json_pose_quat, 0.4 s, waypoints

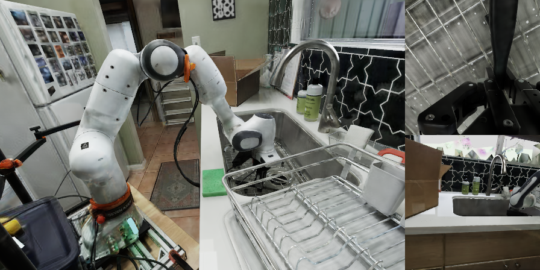R 507 -270 59, -2 2 -100, 96 26 -2, 16. Camera -113 -626 683, 60 67 -44, 70 -70 -11
{"arm": {"position": [0.507, -0.270, 0.059], "rotation": [0.016, -0.607, -0.794, -0.002], "gripper": 0.016}}

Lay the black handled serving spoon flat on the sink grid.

{"arm": {"position": [0.513, -0.272, 0.049], "rotation": [0.018, -0.609, -0.793, -0.012], "gripper": 0.000}}
